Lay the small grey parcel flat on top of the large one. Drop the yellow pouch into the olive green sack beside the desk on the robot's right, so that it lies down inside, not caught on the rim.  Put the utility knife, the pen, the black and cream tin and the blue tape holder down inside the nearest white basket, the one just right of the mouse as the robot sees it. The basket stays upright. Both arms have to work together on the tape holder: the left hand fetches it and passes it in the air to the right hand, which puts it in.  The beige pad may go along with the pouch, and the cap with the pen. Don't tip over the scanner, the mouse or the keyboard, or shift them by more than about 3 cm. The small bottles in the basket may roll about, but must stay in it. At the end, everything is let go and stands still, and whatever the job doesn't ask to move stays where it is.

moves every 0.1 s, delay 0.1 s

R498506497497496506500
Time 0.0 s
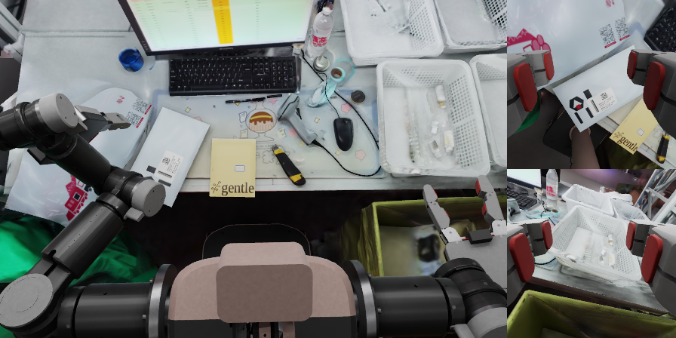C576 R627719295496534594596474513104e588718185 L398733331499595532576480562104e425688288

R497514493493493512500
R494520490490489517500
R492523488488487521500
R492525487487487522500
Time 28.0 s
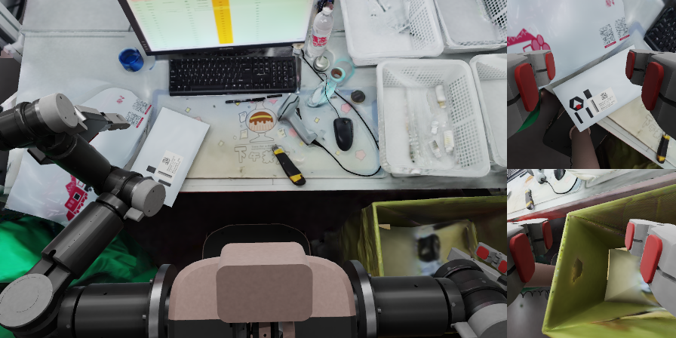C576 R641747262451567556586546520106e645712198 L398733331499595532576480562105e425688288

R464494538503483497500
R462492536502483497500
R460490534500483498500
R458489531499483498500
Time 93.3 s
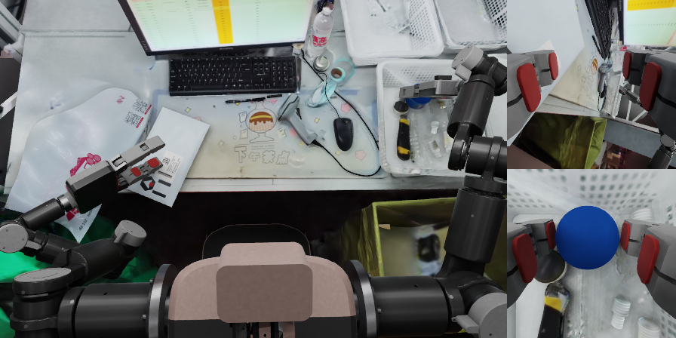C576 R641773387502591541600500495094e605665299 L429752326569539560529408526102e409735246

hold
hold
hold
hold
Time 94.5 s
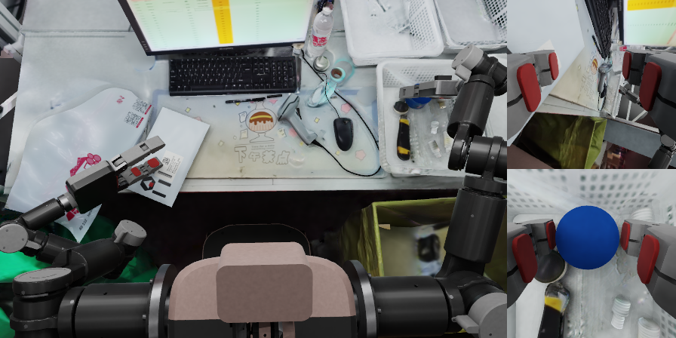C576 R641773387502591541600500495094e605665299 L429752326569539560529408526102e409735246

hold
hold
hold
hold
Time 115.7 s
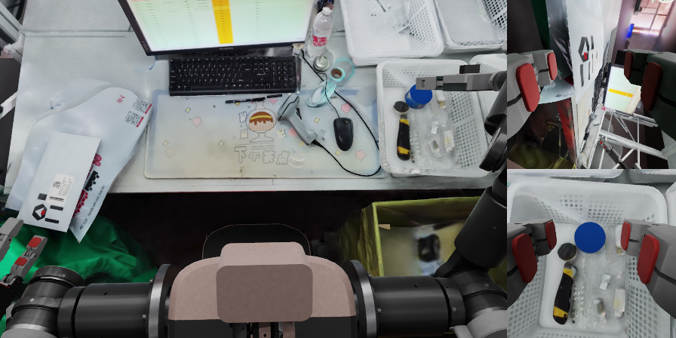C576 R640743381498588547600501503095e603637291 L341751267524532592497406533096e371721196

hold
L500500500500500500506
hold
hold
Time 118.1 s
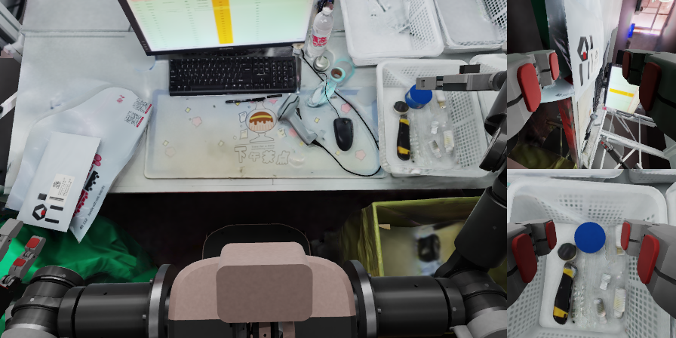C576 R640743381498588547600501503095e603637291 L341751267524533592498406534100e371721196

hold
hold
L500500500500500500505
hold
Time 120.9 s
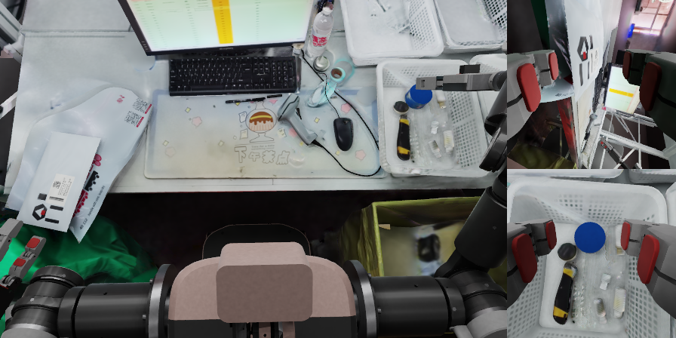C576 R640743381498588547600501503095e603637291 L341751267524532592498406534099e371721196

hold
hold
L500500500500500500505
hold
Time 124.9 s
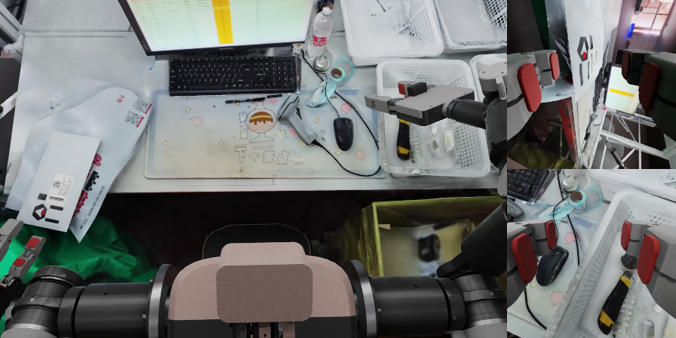C576 R593740369474579556591502541095e598619275 L341751267524532592498406534099e371721196

R446503492504489502500
R446504495504489502500
R447507497503490502496 L500500500500500500506
R447509499503490502500
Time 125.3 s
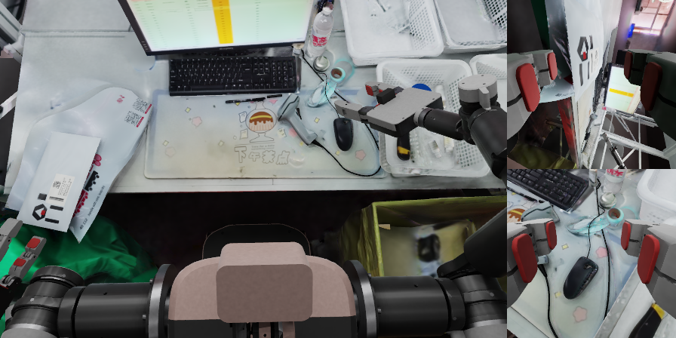C576 R569741366462574556583501555088e599619274 L341751267524532592498406534096e371721196

R447512501502490502500e505512511
R448513502502491502500e503515514 L500500500500500500506
R448515504502492502495
R449517506501492502495
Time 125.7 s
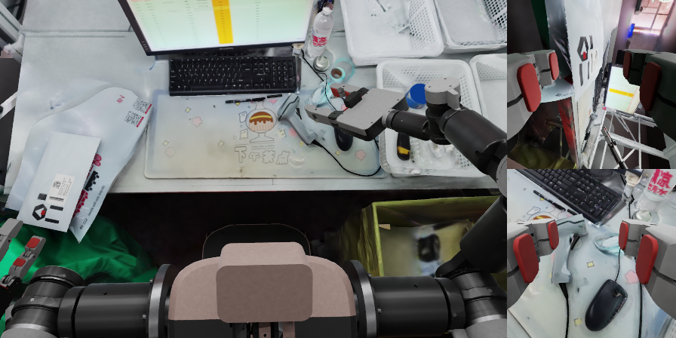C576 R546746367453571552575501566081e598625279 L341751267524532592498406534093e371721196

R449517508502492501500 L500500500500500500506
R449518508502492501500
R449519506501492501493e483528516
R450517508502492501493e482530514 L500500500500500500506
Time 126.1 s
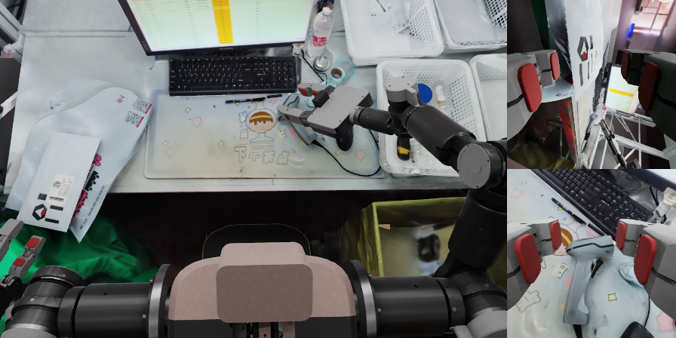C576 R524754370446569548567501574071e589635285 L341751267524532592498406534099e371721196

R454516506501492502500
R460515506501494502500
R478508504501497501500
R495504499
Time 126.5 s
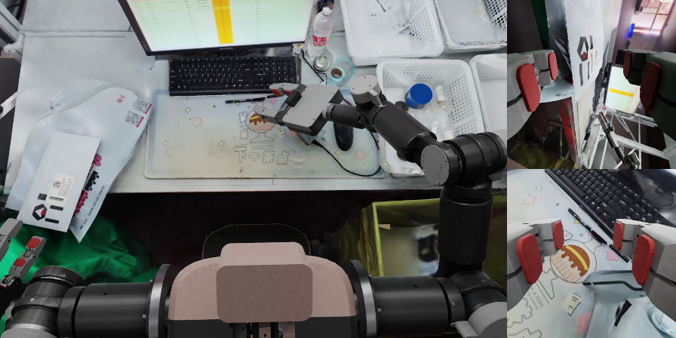C576 R508760372440567544560501580074e583645289 L341751267524532592498406534096e371721196

hold
hold
hold
hold
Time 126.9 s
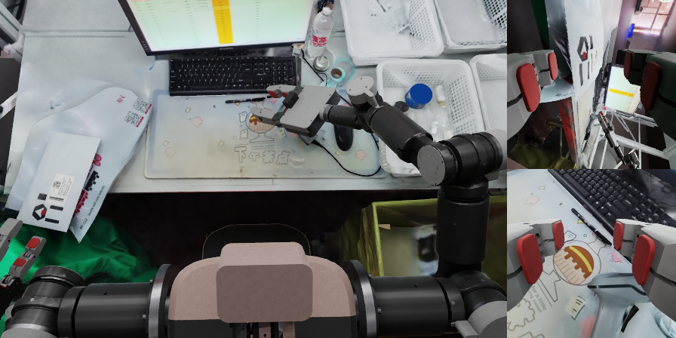C576 R508760372440567544560501580074e582646289 L341751267524532592498406534095e371721196

hold
hold
hold
hold
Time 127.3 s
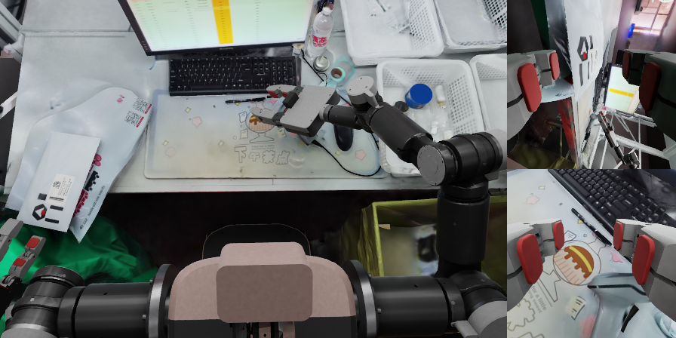C576 R508760372440567544560501580074e582646289 L341751267524532592498406534095e371721196

L500500500500500500505
R495511510500498499480
R489522519499497498480
R490523520499497498487 L500500500500500500505
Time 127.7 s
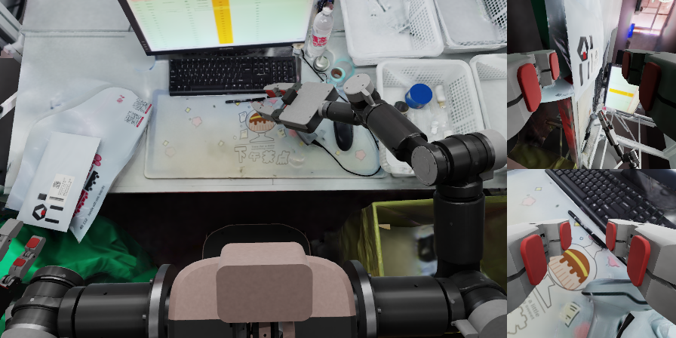C576 R506763377440567543558501581048e579653290 L341751267524532592498406534099e371721196

R489521516500497498492
R493517513500498499506
R495517507499499499494 L500500500500500500506
R497517503
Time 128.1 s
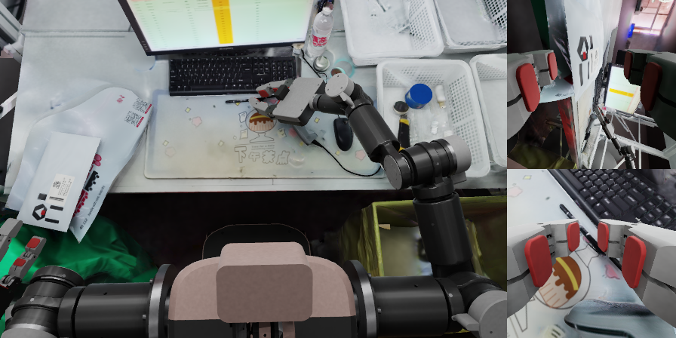C576 R503771382440569540556501583036e573667291 L341751267524532592498406534096e371721196

R497517499
R495511495 L500500500500500500506
R495507492
R491503487
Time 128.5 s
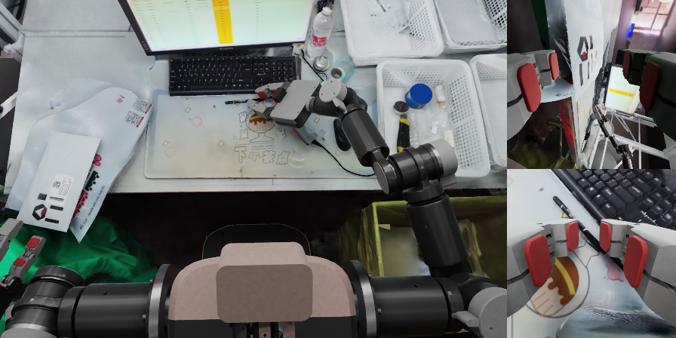C576 R501775381440569541556499583036e570671290 L341751267524532592498406534092e371721196

R488501484 L500500500500500500506
R488500480500499500500
R490500478499498499500
R493499478499497499500 L500500500500500500506
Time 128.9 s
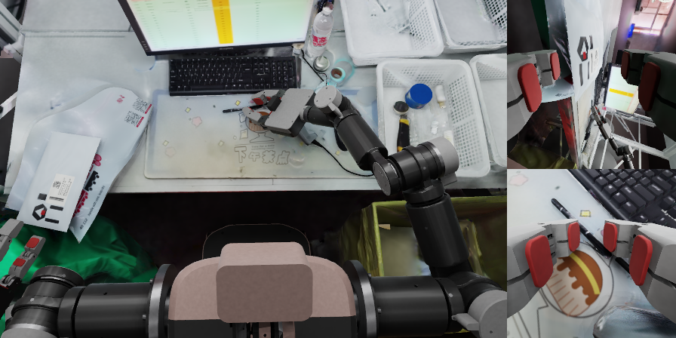C576 R496775374439569540555501583037e569666289 L341751267524532592498406534099e371721196

R500500500500500500500
R500500500500500500500
R500506487 L500500500500500500505
R497499495
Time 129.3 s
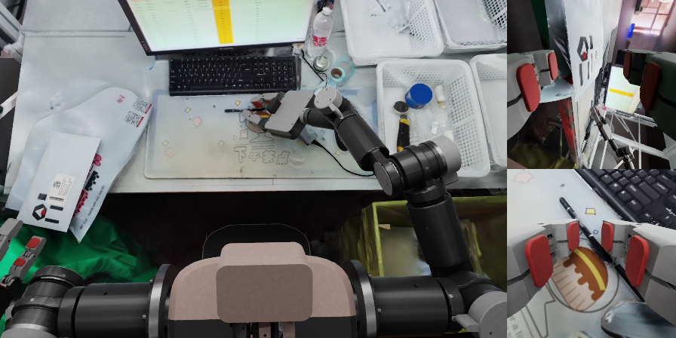C576 R496776371440570539554500584035e569664289 L341751267524532592498406534098e371721196

R500500500
R496493496500498499500
R491486492499496499500
R484491491499493498500
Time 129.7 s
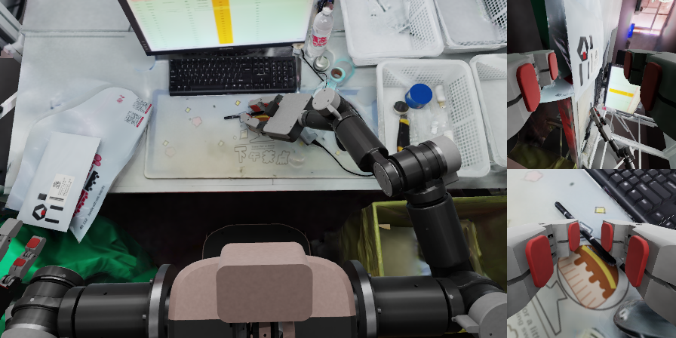C576 R495774368439571536552501586035e567664288 L341751267524532592498406534093e371721196

R480497492499491497500
R479499493499491498500
R481501493499492497500
R489499497500496499500
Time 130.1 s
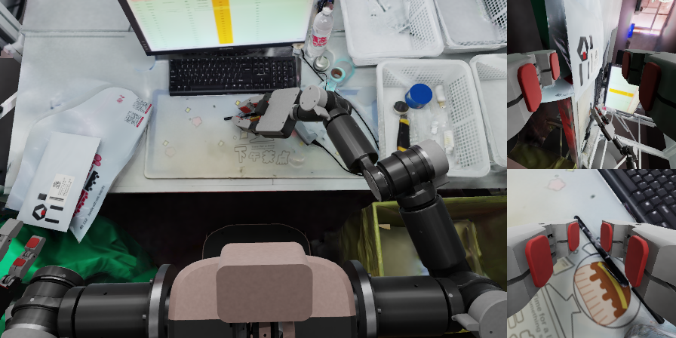C576 R486772365438574527540500592035e564668286 L341751267524532592498406534095e371721196

R497499500 L500500500500500500505
hold
hold
L500500500500500500506
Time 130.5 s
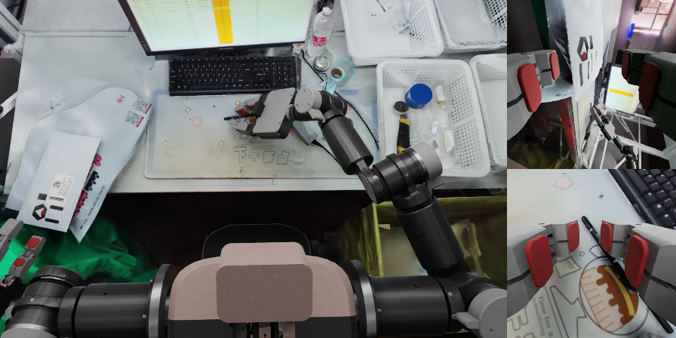C576 R485774364438574526539501592035e563671286 L341751267524532592498406534097e371721196

hold
hold
L500500500500500500505
hold
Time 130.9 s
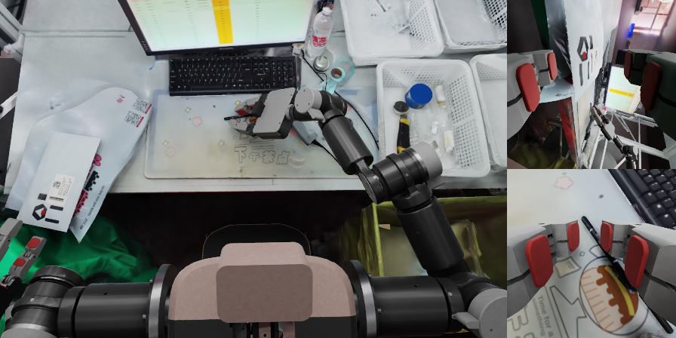C576 R485774364438574526539501592035e563671286 L341751267524532592498406534095e371721196

hold
L500500500500500500507
hold
hold
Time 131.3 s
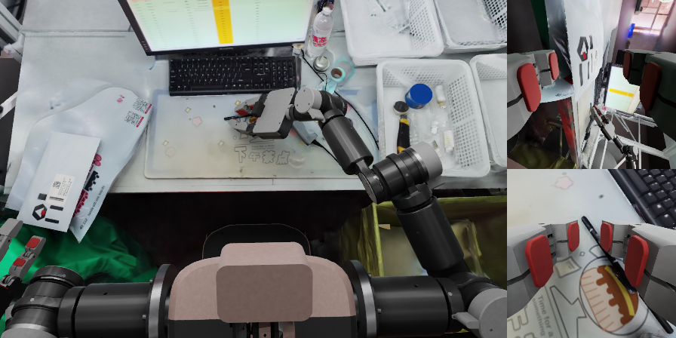C576 R485774364438574526539501592035e563671286 L341751267524532592498406534096e371721196

L500500500500500500506
hold
hold
L500500500500500500506
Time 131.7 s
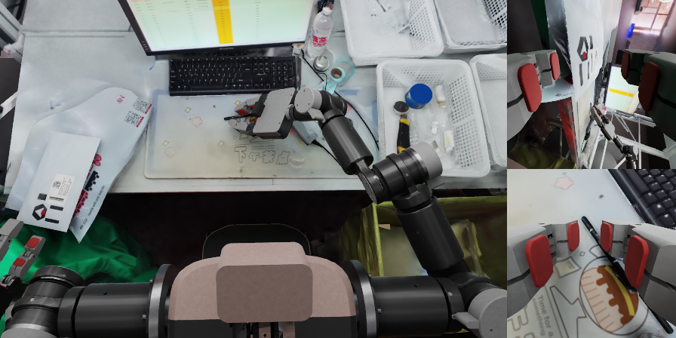C576 R485774364438574526539501592035e563671286 L341751267524532592498406534099e371721196

hold
R507501508499503498500
R515501516498507497500 L500500500500500500505
R512504513499506498500
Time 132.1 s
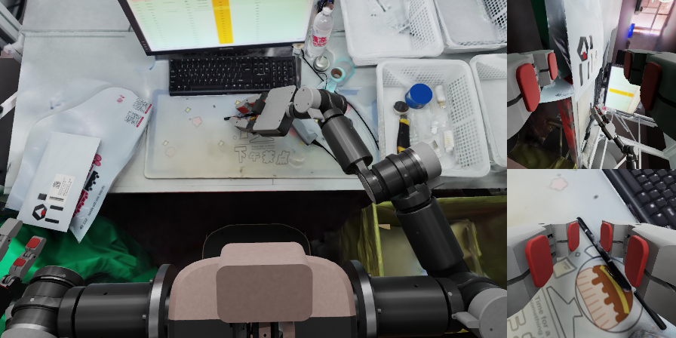C576 R489773369441576529545501589035e563673286 L341751267524532592498406534095e371721196

R508507508500504499500
R504508504
R500507501
R500506499500499499494
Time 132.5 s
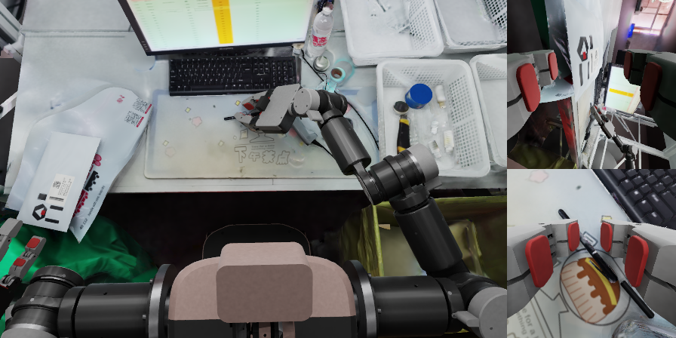C576 R491776370443576531548500588031e562675285 L341751267524532592498406534095e371721196

R501504500500499499494
R500503501499500500491
R500502500499500500493
R500501500499499500496
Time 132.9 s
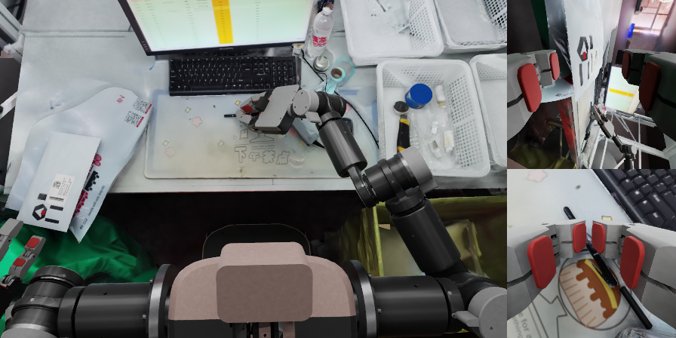C576 R490777370443576531548500588019e561676284 L341751267524532592498406534095e371721196

R500502501500499500492 L500500500500500500505
R500502501499500500505
hold
L500500500500500500505
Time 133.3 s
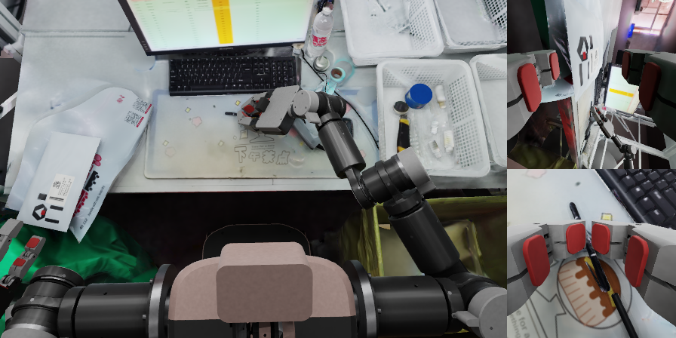C576 R491777370443576531547499588008e560677284 L341751267524532592498406534099e371721196

hold
R499498500
R500496501 L500500500500500500506
R500494500
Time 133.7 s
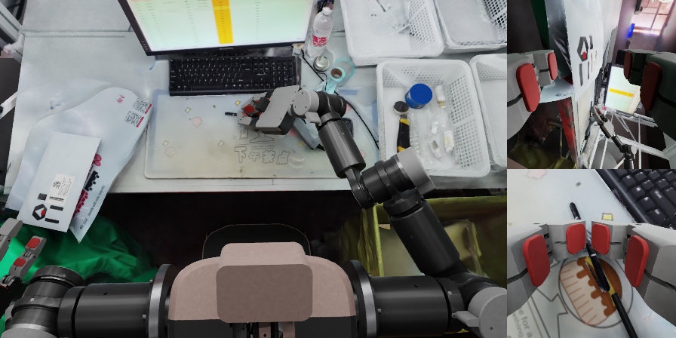C576 R491777370443576530547500588007e560677284 L341751267524532592498406534095e371721196

R500493498
R500488496 L500500500500500500507
R500484493
R499480487e497462494
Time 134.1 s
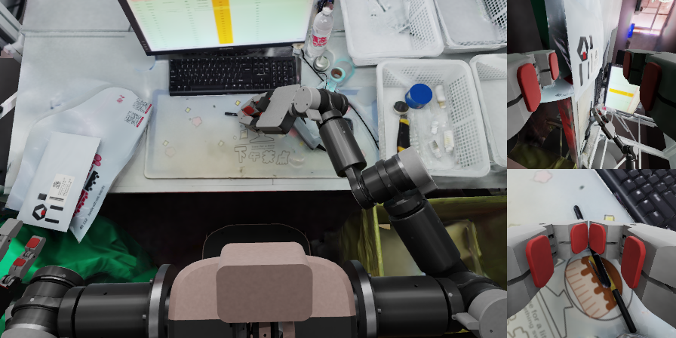C576 R491772366443577529547501588007e559669282 L341751267524532592498406534096e371721196

R499478483e499456492 L500500500500500500506
R497486487
R499494499
L500500500500500500506
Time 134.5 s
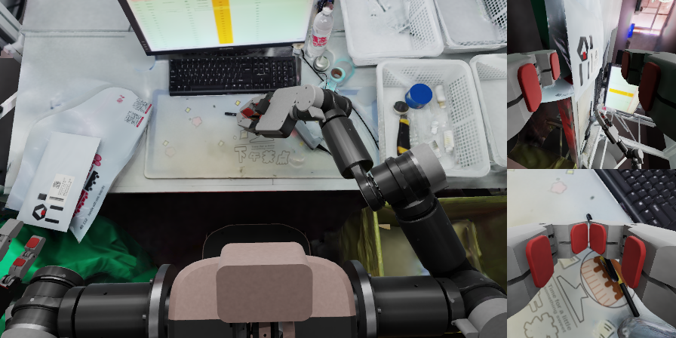C576 R491767363443576530547501588008e558660281 L341751267524532592498406534099e371721196

hold
hold
L500500500500500500505
hold
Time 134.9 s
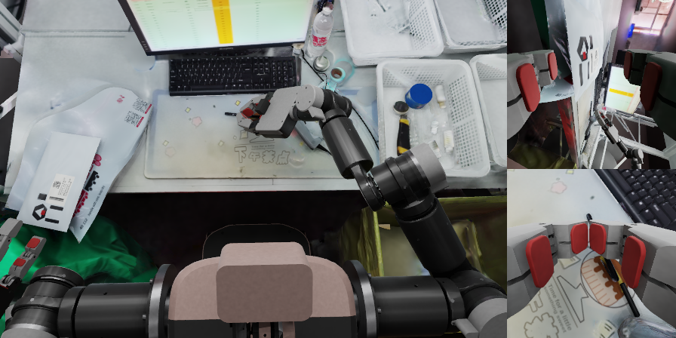C576 R490767363443576530547501588008e558660281 L341751267524532592498406534098e371721196

hold
hold
hold
hold
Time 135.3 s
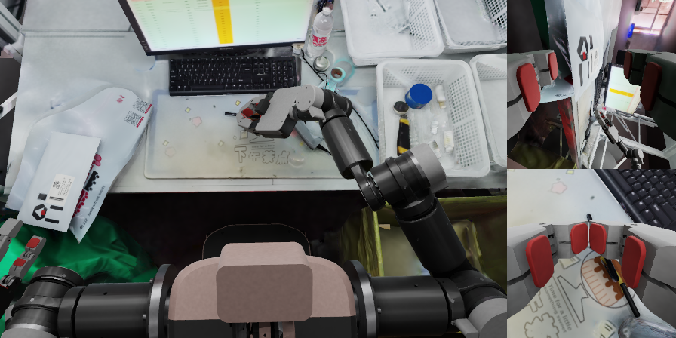C576 R490767363443576530547501588008e558660281 L341751267524532592498406534093e371721196

hold
L500500500500500500505
hold
hold
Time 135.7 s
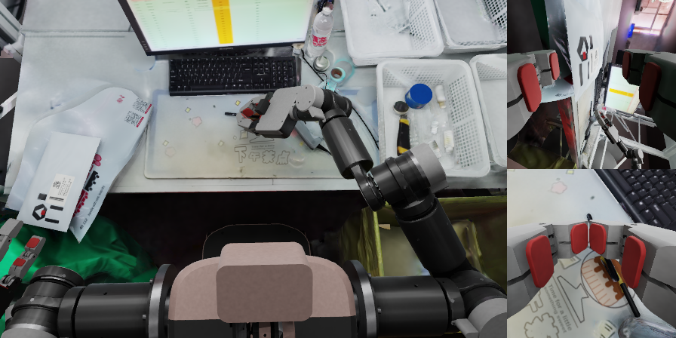C576 R490767363443576530547501588008e558660281 L341751267524532592498406534096e371721196

hold
hold
hold
L500500500500500500505
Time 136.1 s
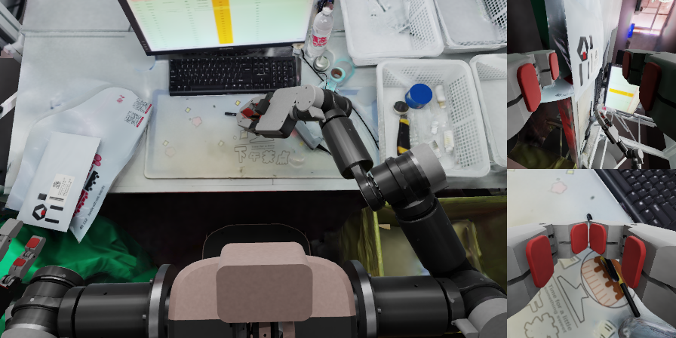C576 R490767363443576530547501588008e558660281 L341751267524532592498406534100e371721196

hold
hold
L500500500500500500505
hold
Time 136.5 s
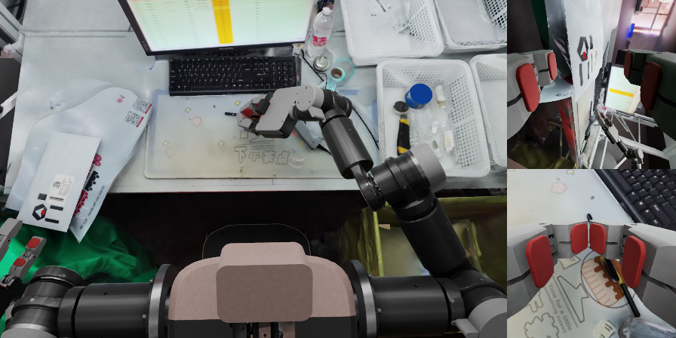C576 R490767363443576530547501588008e558660281 L341751267524532592498406534095e371721196

hold
L500500500500500500506
hold
hold
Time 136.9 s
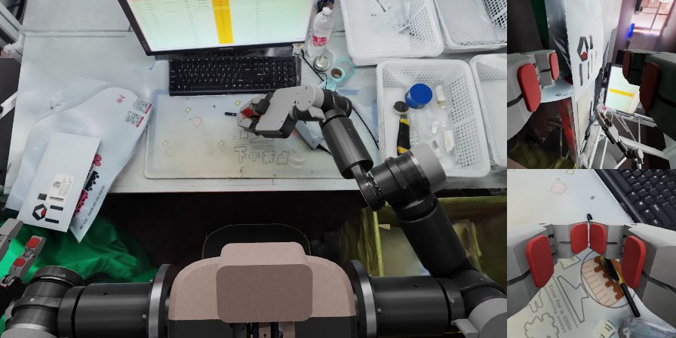C576 R490767363443576530547501588008e558660281 L341751267524532592498406534092e371721196

L500500500500500500507
hold
hold
L500500500500500500506
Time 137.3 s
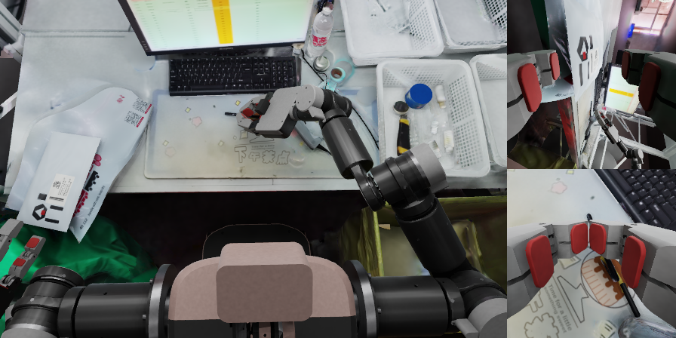C576 R490767363443576530547501588008e558660281 L341751267524532592498406534099e371721196

hold
hold
L500500500500500500506
R503493499500500500516
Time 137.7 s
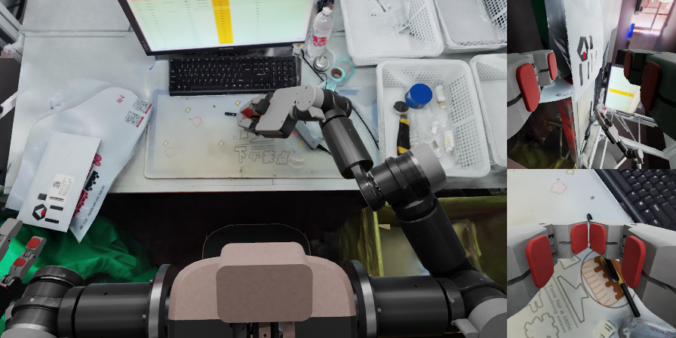C576 R490767363443576530547501588008e558659280 L341751267524532592498406534098e371721196

R505486497500500500516
R507490496500500500528 L500500500500500500505
R509496496500500500524e512483503
R510499495500500500532e515483504
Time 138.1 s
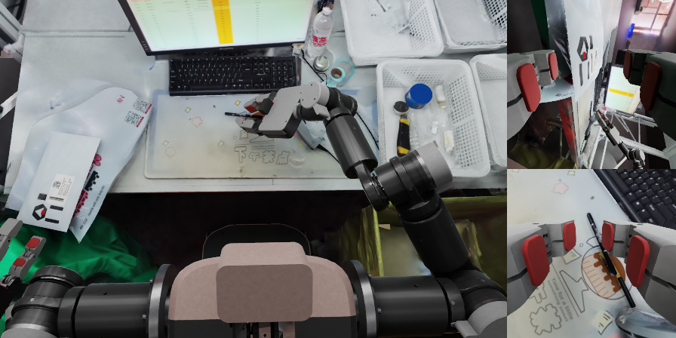C576 R494764361443577529547501588047e559655280 L341751267524532592498406534093e371721196

R509499493500500500524
R505499497500500500507
hold
hold
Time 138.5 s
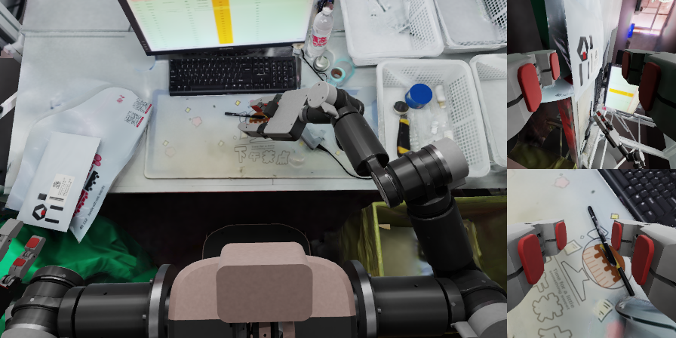C576 R496763360443577530547500588071e562651281 L341751267524532592498406534097e371721196

hold
hold
hold
hold
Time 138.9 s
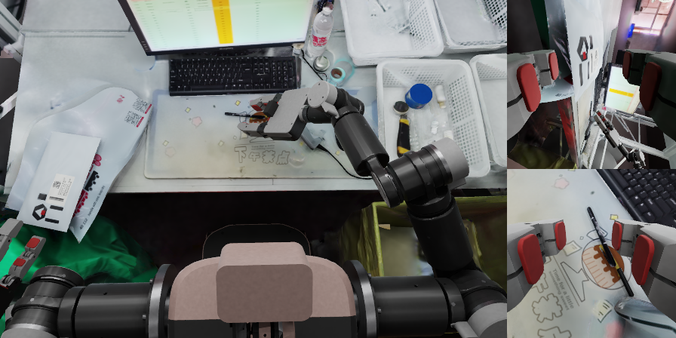C576 R496763360443577530547500588070e562651281 L341751267524532592498406534099e371721196

hold
hold
L500500500500500500505
hold
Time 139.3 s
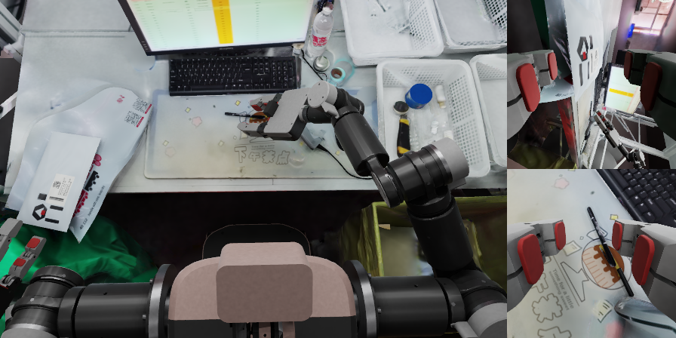C576 R496763360443577530547500588070e562651281 L341751267524532592498406534094e371721196

hold
L500500500500500500505
hold
hold
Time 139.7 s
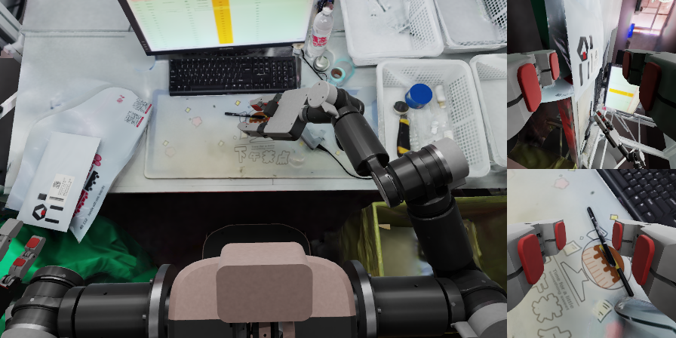C576 R496763360443577530547500588070e562651281 L341751267524532592498406534093e371721196

L500500500500500500506
hold
hold
L500500500500500500507
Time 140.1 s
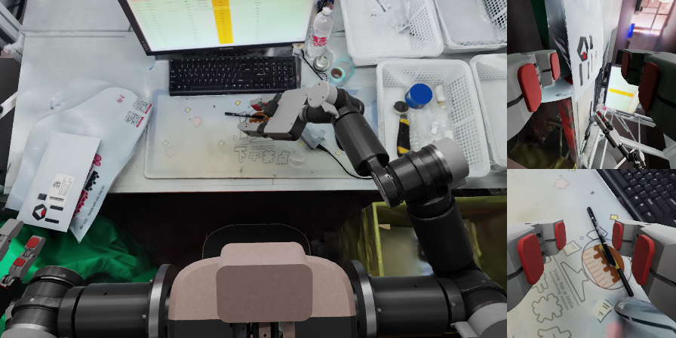C576 R496763360443577530547500588070e562651281 L341751267524532592498406534099e371721196

hold
hold
L500500499500500500506
hold
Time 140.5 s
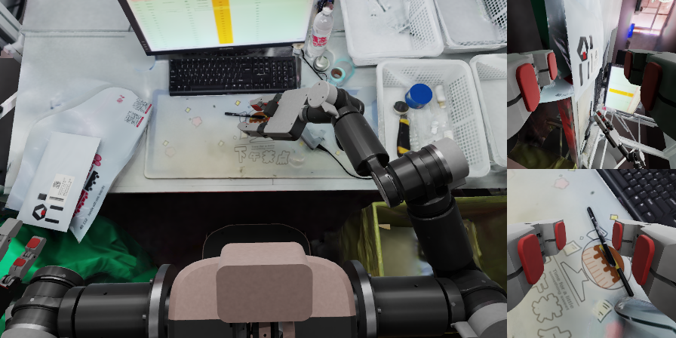C576 R496763360443577530547500588070e562651281 L341751267524532592498406534096e371721196

hold
L500500500500500500506
hold
hold
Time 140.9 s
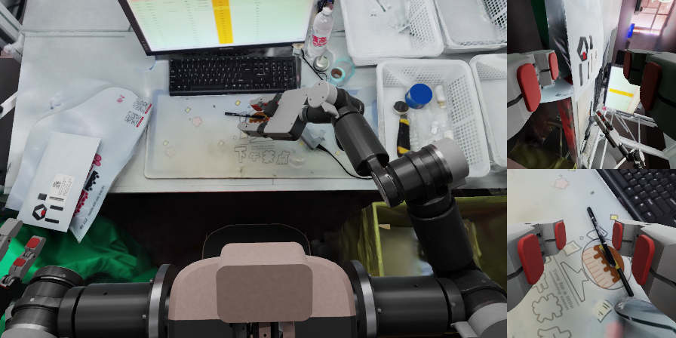C576 R496763360443577530547500588070e562653282 L341751267524532592498406534096e371721196

R495511509500501500481 L500500500500500500506
R490522519500501500481
R488524520500500500481
R487523519500500500486
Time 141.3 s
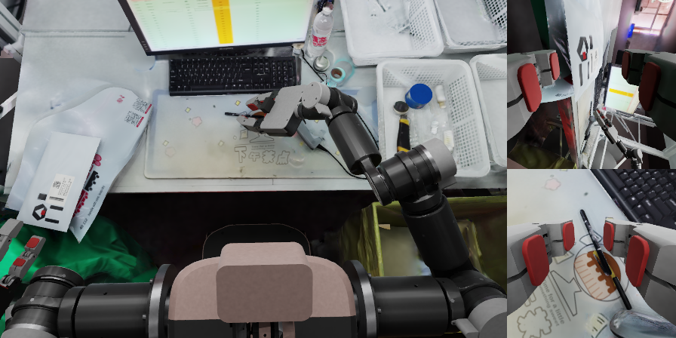C576 R492770368443576531548500588027e562662284 L341751267524532592498406534098e371721196

R492512511501500500508
R499505500
Re504499502
R500500500500500500506e505500503
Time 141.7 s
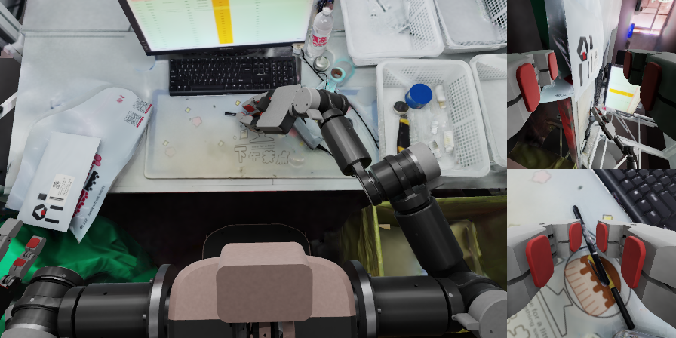C576 R491773369444577531547500588032e562670285 L341751267524532592498406534096e371721196

hold
hold
hold
hold
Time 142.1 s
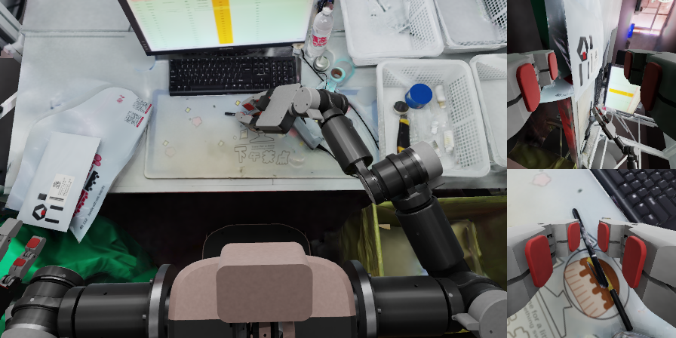C576 R491773369444577531548500588033e562669285 L341751267524532592498406534094e371721196

hold
hold
R500500500500500500505
hold
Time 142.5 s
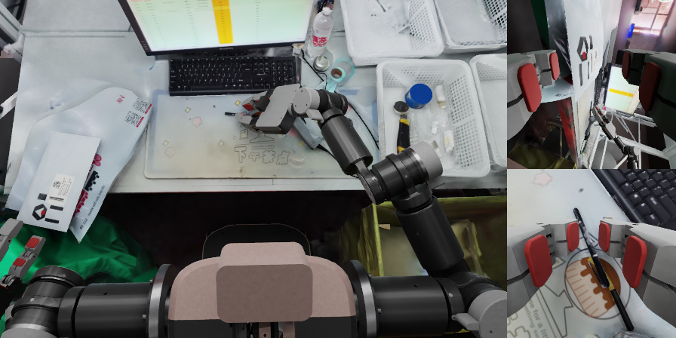C576 R491773369444577531547500588032e562669285 L341751267524532592498406534096e371721196

hold
hold
R500500500500500500505
L500500500500500500505
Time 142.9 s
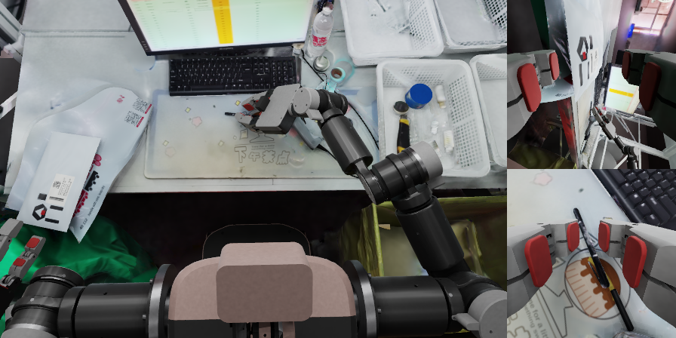C576 R491773369444577531547500588028e562669285 L341751267524532592498406534097e371721196

hold
R500500500500500500505
L500500500500500500506
hold
